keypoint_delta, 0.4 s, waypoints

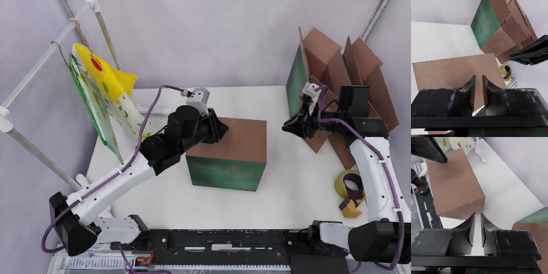R 223 650 441, -80 39 45, 50 4 87, 13. L 23 637 432, 61 35 72, 77 -48 -42, 15. Camera 953, -4 85 53, 100 5 0

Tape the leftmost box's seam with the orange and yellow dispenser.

R566546439541521561590534556 L431510518475394535477450534
